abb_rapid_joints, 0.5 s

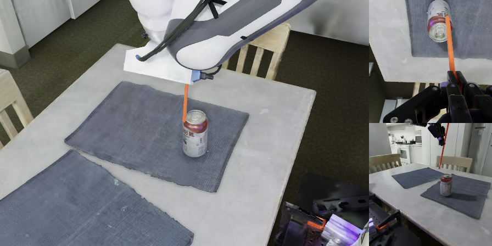R joints -28 -6 18 -134 -34 128 98, 484 -178 289, 0 -48 -88, 100 3 -2, 7. Camera 190 504 798, 30 -68 -67, -92 -40 0
MoveAbsJ [-27.9,-5.8,17.9,-134.0,-33.9,127.6,98.3], vmax, fine, tool0;
g_MoveTo 6.6;

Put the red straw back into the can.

MoveAbsJ [-28.1,-5.0,18.7,-136.1,-47.2,127.1,110.3], vmax, fine, tool0;
g_MoveTo 0.1;
